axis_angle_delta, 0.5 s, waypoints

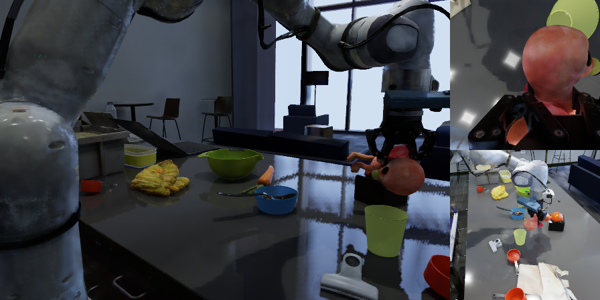R 626 -290 144, -1 0 -100, -50 87 0, 44. Camera -112 -449 336, 73 66 -20, 67 -74 -2

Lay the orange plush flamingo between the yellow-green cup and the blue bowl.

position: -6.2 5.5 0.4; rotation: 0.00 -0.03 -1.00 15.7; gripper: 0.5
